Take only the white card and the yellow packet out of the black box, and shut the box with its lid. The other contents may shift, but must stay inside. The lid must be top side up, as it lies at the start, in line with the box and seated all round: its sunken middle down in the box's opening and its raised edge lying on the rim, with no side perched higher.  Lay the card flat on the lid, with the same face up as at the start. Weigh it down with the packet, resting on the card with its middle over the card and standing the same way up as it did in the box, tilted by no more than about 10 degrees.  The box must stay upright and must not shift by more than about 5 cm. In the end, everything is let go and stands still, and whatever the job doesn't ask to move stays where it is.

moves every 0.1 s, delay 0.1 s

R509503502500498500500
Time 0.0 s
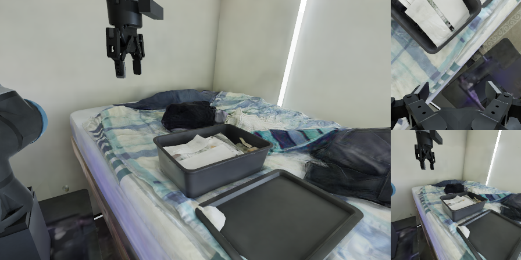C522 R454517377501600500486500401085

R518506504500496500500
R541515510499491500494
R557521515499487500494
R573527519499483500489
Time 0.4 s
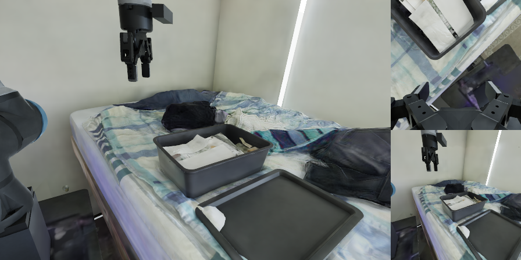C522 R464520379501600500493500400082

R576527519499482501495
R579528520499482501490
R579529520499482501495
R579529520499482500490
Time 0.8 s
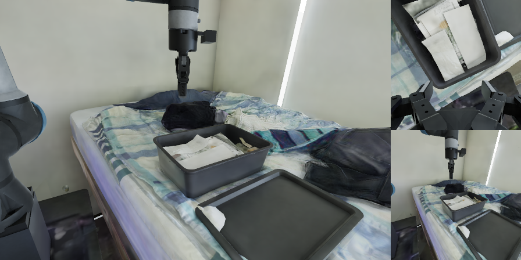C522 R491529387501600499515499401072

R579530520499482500495
R579529520499482500490
R579530520499482501494
R577530519499482501490
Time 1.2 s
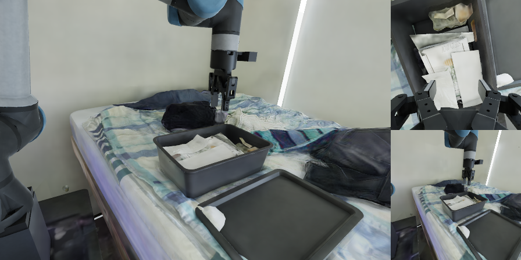C522 R520539394501600498536498407062

R576531519499483501495
R559538515499486500493
R545545512499490500500
R521544506499494500500
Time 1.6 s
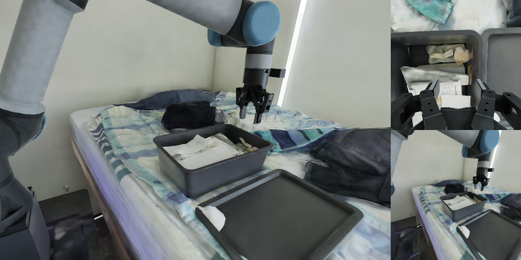C522 R545551401502600497554497416053

R510535504
R500519501
R499510501
R498504500
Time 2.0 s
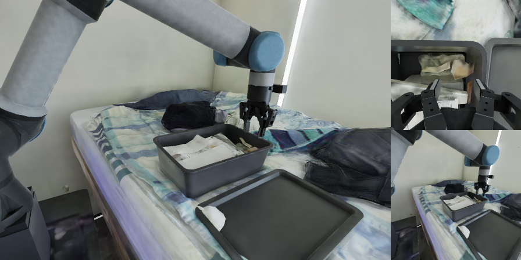C522 R550561402503600497557496418052

R498503500
R499502500
hold
hold
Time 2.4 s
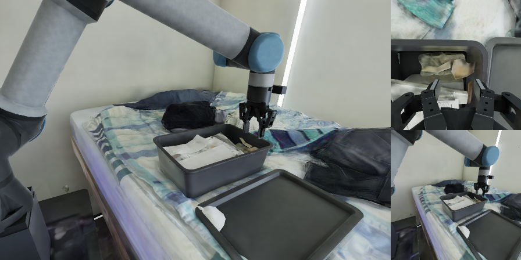C522 R549562402502600497557496418052

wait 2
R499508501
R499516501
R499530501
R499539501501501501500
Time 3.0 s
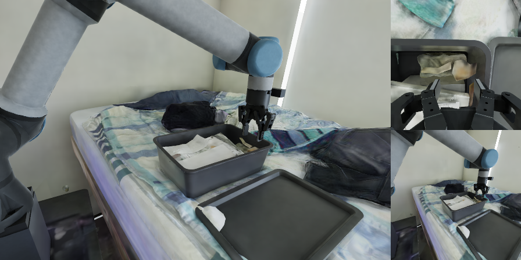C522 R549565402502600497557496418052

R499535501
R499525500
R500511499
R500506499
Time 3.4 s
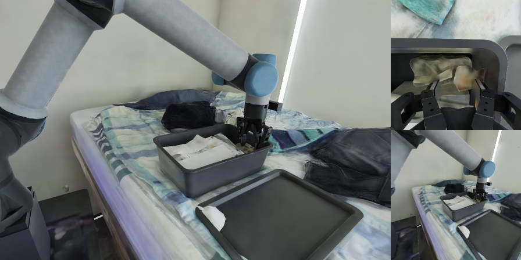C522 R549576403501600498557497418052

hold
hold
R501500499500500500460
R500500499500500500460
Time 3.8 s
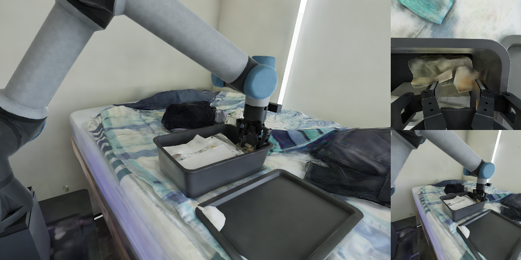C522 R549577403501600498557497418052

R500500499500500500460
R500500499500500500462
R500500499500500500462
R500500499500500500462
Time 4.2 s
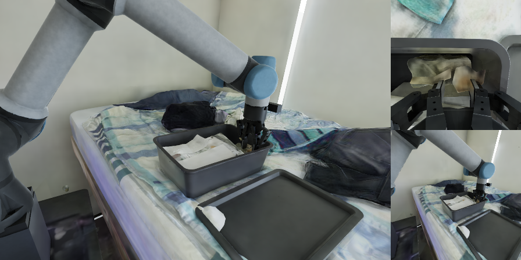C522 R549577403501600498557497418038

R500491499
R500482499
R500458499
R501441499
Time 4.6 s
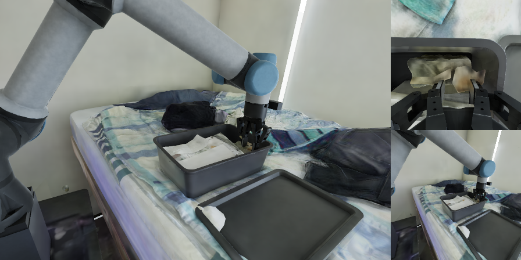C522 R549573403501600498557498418038

R502425499
R502424500
R493432502
R484443504
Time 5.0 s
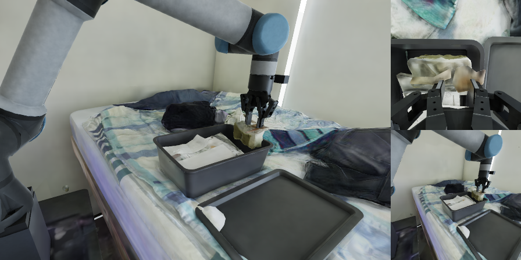C522 R549550403500600497557498418038

R461464510
R446478514
R428492519
R423496521501500499490
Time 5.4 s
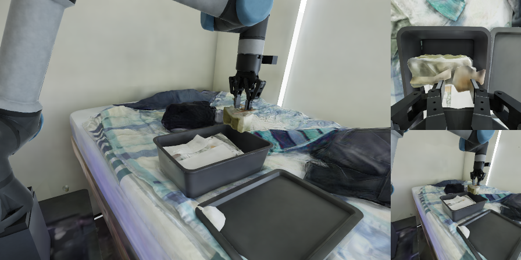C522 R534539406500600497556498417038

R418499522
R418499522502500499490
R418499522
R418499523502499499490
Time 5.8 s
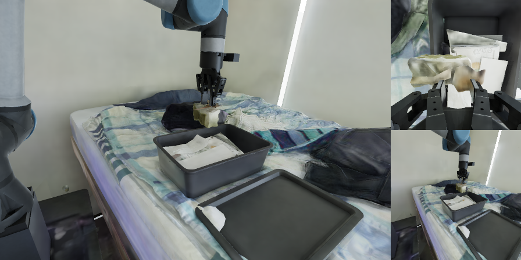C522 R505539412501600499556498417038

R418500522
R417500522
R426503519
R435507517501500499490
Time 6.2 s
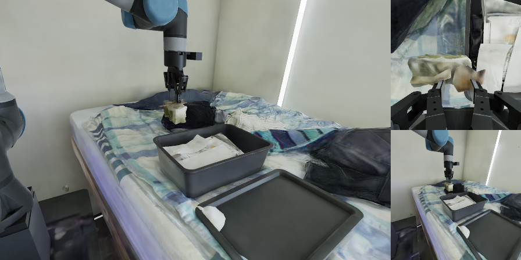C522 R476540419501600500557499418038

R458522511
R472536507
R490551502
R495557500
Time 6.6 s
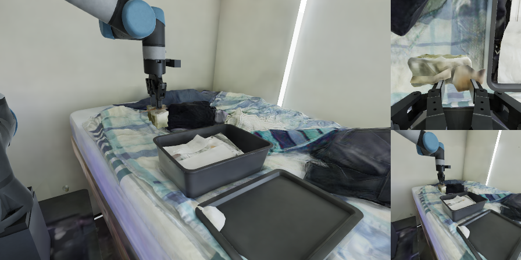C522 R461550423502600501557499418038

R500558499
R500556499
R501541499
R500528499
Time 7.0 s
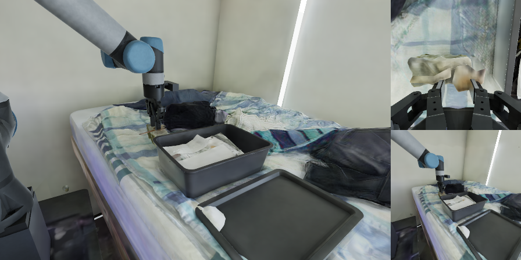C522 R461570423502600501557499418038

R500511500
R500505500
R501500500501500500514
R500500500501500500514
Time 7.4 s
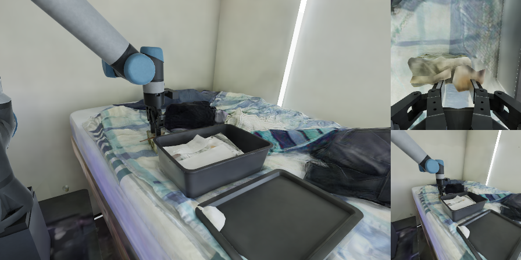C522 R461575423502600501557500418038

R500500500500500500514
R500499500500500500511
hold
hold
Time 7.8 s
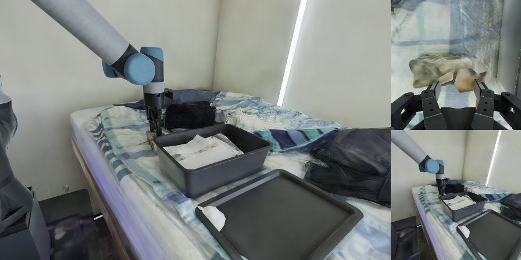C522 R461575422502600501557500418052

hold
R500491500
R500482500
R503465499
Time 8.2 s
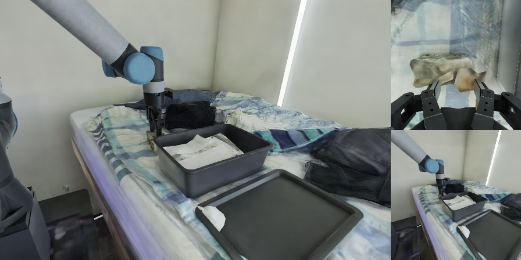C522 R460574422502600501557500418052

R506454498
R519459490
R530472483500500499500
R550489472501500499511
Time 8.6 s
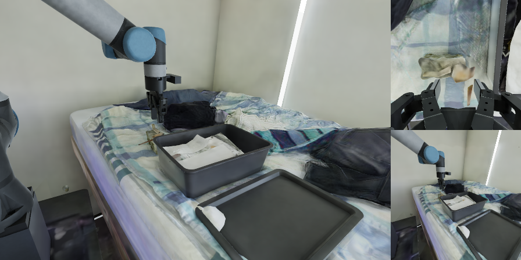C522 R464560421502600501557500418052

R562495466501500498511
R572501460501500499518
R573501459501500499508
R574501459501500499514
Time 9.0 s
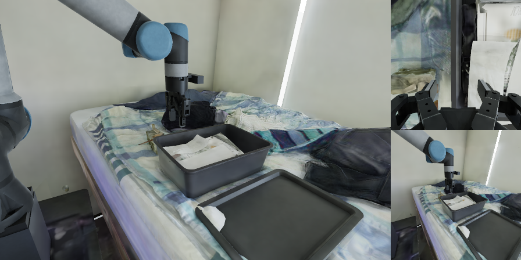C522 R486559409503600502557500418066

R573501460501500498507
R570502461501500499513
R567502463501500499507
R550511471501500499509
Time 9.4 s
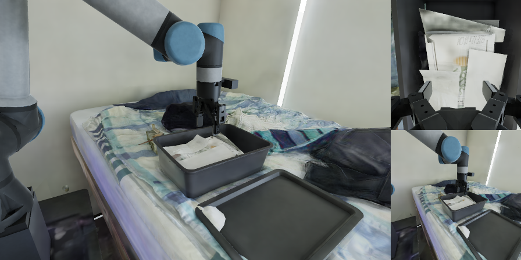C522 R512559395505600503557500418079

R535520479
R515526490
R507526495
R501517499
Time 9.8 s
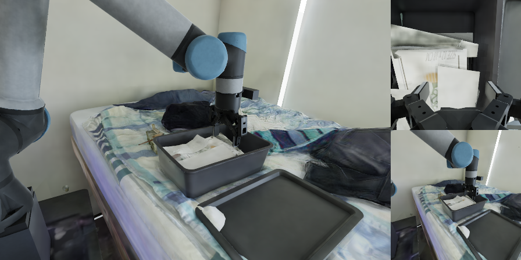C522 R524565388506600504557500418085

R500508499
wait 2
R500506499
R500511500
R500517500
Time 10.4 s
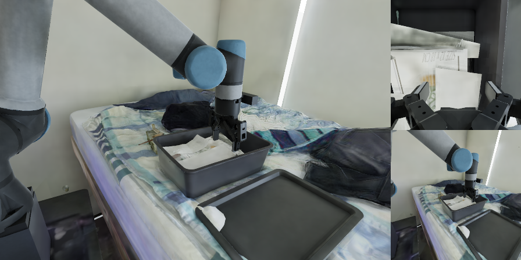C522 R524569388506600504557500418085

R500519501
R500517501
R500513501
R499507501
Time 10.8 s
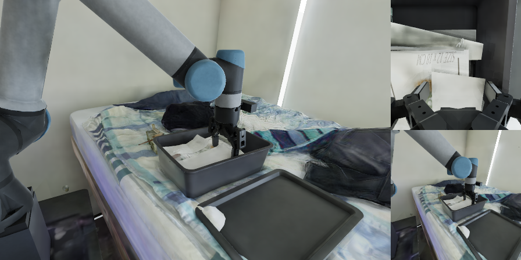C522 R524575388506600504557500418085

R499504501
R499502501
R499502501
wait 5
R500500500500501500460
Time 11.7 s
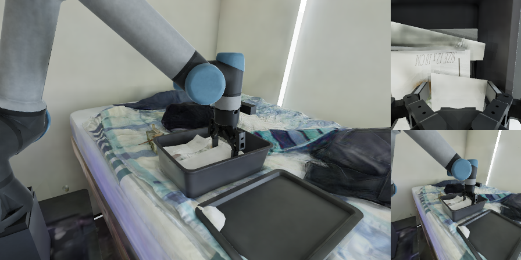C522 R524576388506600504557500418085

R500500500500501500460
R500500500500500500460
R500501500500500500460
R500501500500500500460
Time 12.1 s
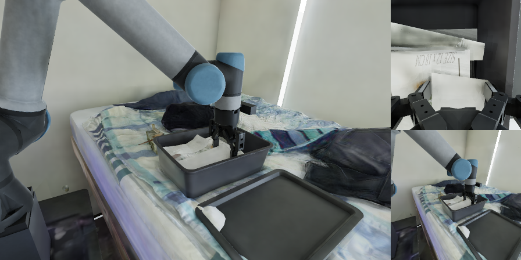C522 R524576388506600504556500417077

R500501500500500500460
hold
R500492500
R500483500
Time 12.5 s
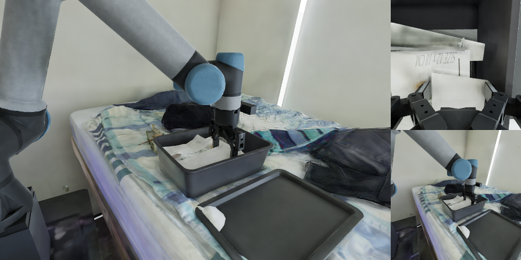C522 R524576389506600504557500417077

R502463499
R505450498
R515453487
R523467476499501500490
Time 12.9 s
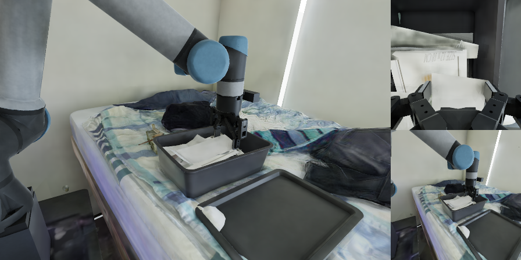C522 R525564388505600504557500418077

R537485456
R546494445497502500490
R553501435497502500490
R554502434497502501490
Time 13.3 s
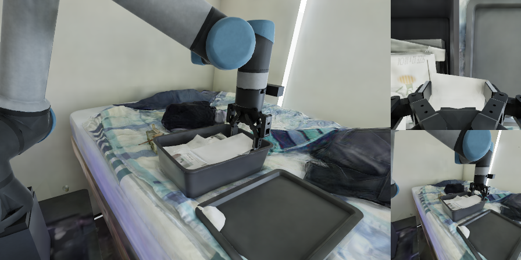C522 R538559374505600502556499417077

R555503433497501501490
R555505433497501500490
R548516442497501500490
R540527449498502500490
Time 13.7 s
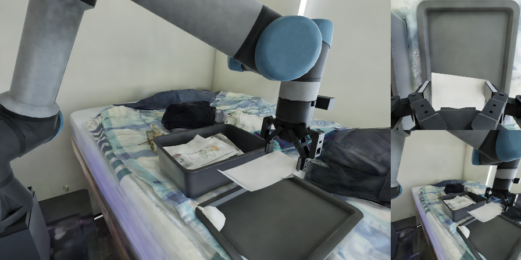C522 R557561351504600498555496416077

R526545466
R518555476
R508549489
R504535494
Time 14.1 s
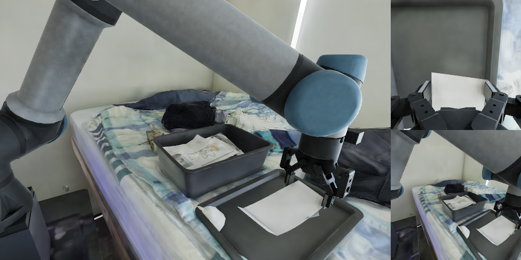C522 R567577340504600497554495416077

R500515497
R500506497
R500499497
R500499497
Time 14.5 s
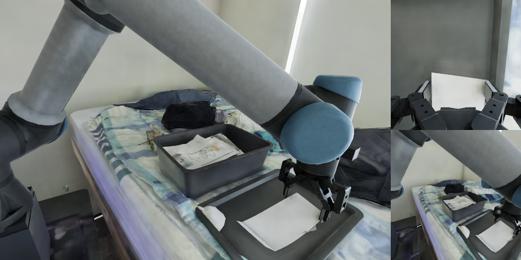C522 R567584340504600497553495416077

R500499497
R500499498
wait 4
R501506500
R501514501500499500490
R501521499
R501523498
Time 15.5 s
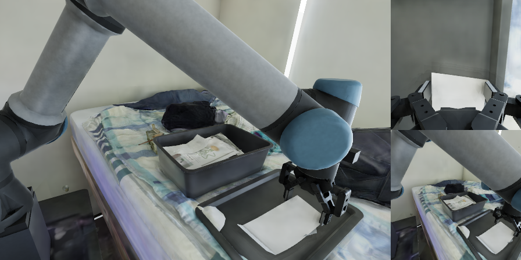C522 R567586339504600497554495416077

R507515488
R512508480
R517501472
R518502471
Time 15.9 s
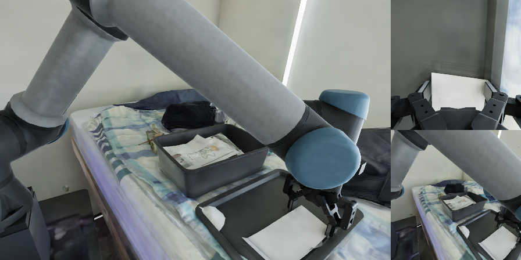C522 R570590334504600497554495416077

R516501474
R513502479
R507503488
R503504495
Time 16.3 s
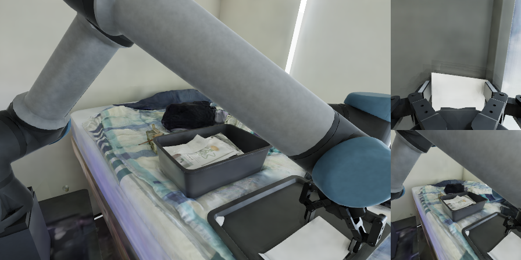C522 R576589326504600497554495416077

R500504500500500500514
R500503500500500500509
R500503500500500500509
R499503500501500500507
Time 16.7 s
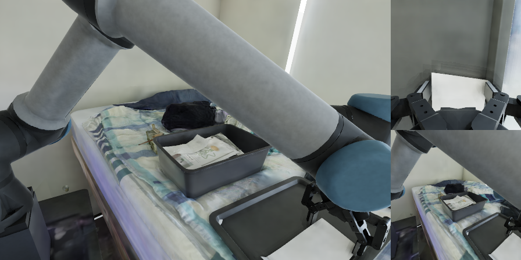C522 R576590325505600497554495416082

R500502500
hold
hold
hold
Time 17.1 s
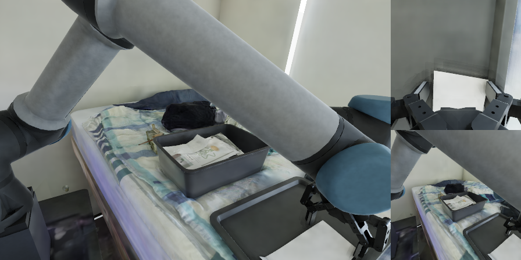C522 R576590325505600497554495416085

R500493500
R500485500
R497474504
R494467508
R483471521500500500486
R473480532500500500486
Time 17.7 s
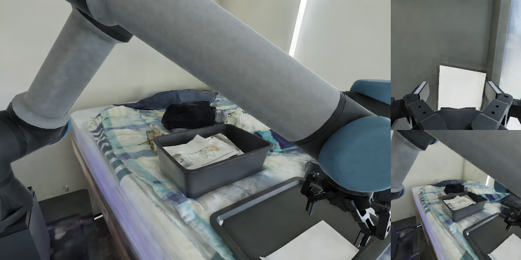C522 R575582327504600497554495416085

R460488547500500500471
R454489554500499500483
R452489557499499500471
R454490554499500500484
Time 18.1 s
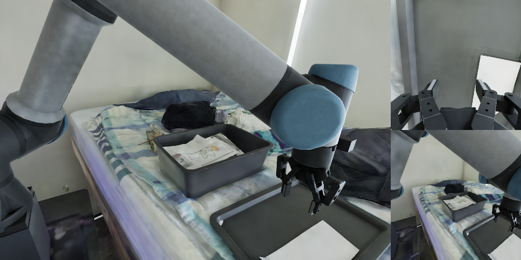C522 R560579342503600497554496416056

R464497543500500500479
R473504533500500500492
R487512518500500499493
R493515510
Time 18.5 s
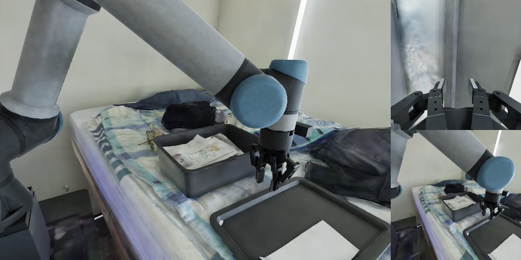C522 R548579356503600497554496416035

R499510503
R499504503
R499500502
R499500502
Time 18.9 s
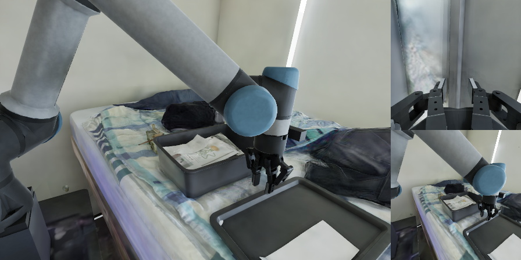C522 R547582357504600497554495416034

R500500502
R500499502
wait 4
R503503502500501500500
R505507503500502501500
R508516505500503501500
R509522505500504501500
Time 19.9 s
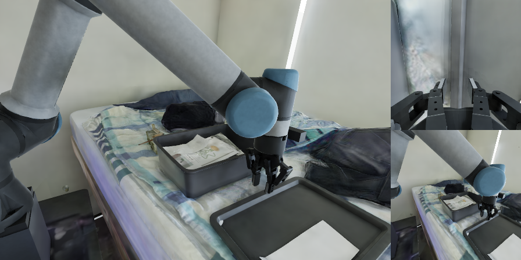C522 R548584358503600497553495415034

R506521503
R503516501
R501509500
R501507500
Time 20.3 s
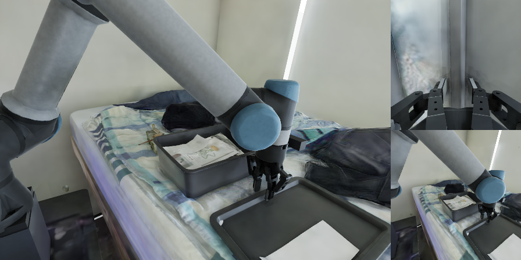C522 R550590360503600497550496414034

R500504499
R500503499
R500502499
R500502499
R500502499500500500466
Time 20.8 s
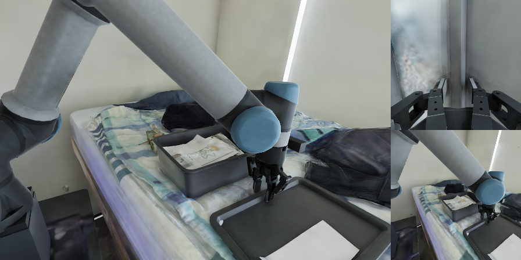C522 R550591360503600497550496414034

R500502499500500500466
R500501499500500500466
R499501499500500500480
R499501499500500500480
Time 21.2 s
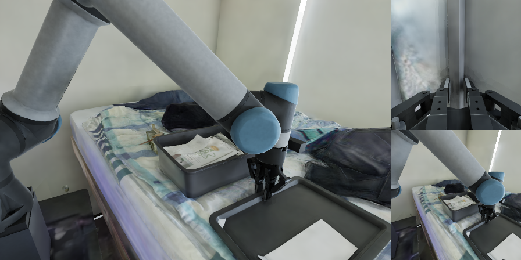C522 R550591360503600497550496414020

R500501499500500500480
R500500500
R499496500502500501490
R499492500504500502490
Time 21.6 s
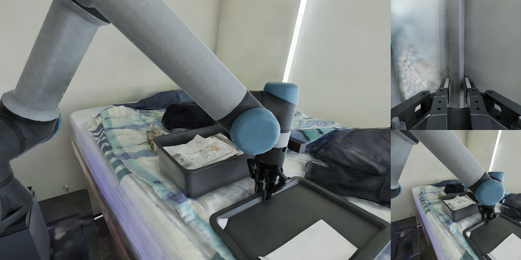C522 R550591360503600497550496414020

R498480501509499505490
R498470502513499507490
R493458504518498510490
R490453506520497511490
